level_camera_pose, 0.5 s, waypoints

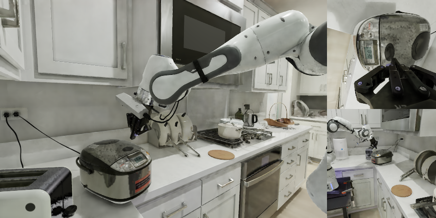R -127 172 655, -36 90 25, -74 -44 51, 0. Camera 431, 0 8 100, 100 -1 0
R468543414464590525426456551000

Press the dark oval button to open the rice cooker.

R465548414465590525425457551000
